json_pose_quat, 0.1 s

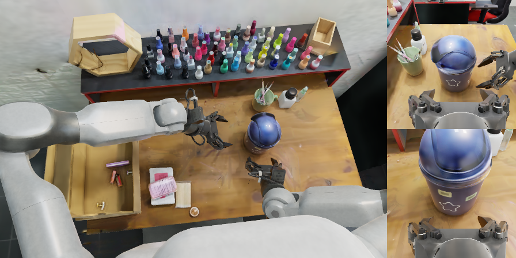R 335 -291 44, 64 -11 -76, -17 -99 0, 88. L 409 -160 180, 2 -71 -71, -100 -3 0, 89. Camera 121 -1 1070, 33 -4 -94, -11 -99 0
{"right": {"position": [0.335, -0.291, 0.044], "rotation": [0.029, 0.936, -0.079, 0.342], "gripper": 0.088}, "left": {"position": [0.409, -0.160, 0.180], "rotation": [0.268, 0.664, -0.642, 0.275], "gripper": 0.089}}

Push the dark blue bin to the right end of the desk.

{"right": {"position": [0.339, -0.291, 0.041], "gripper": 0.089}}
